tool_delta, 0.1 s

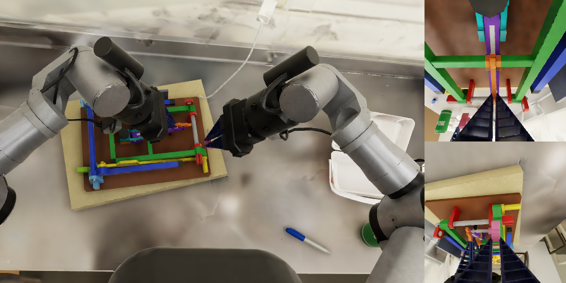R 97 740 253, -46 89 -4, 9 0 -100, 13. L 13 773 304, 45 89 7, -16 0 99, 6. Camera 878, 13 94 32, 99 -14 0

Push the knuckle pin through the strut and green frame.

R483497509501495498487 L500500500500500500499
